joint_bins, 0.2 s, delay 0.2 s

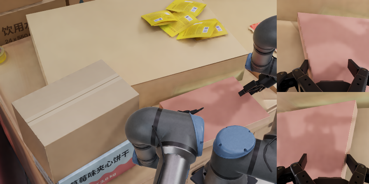R joints -154 -151 -87 -49 127 -60, 294 -818 -84, 44 47 -77, -5 -84 -54, 88. L joints -147 -167 -82 29 94 -28, 345 -480 -95, 47 -60 -64, -56 -77 31, 88. Camera -373 455 1311, 52 -47 -71, -67 -74 0

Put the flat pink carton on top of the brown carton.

130 143 121 121 129 130 254 130 144 114 127 128 129 255
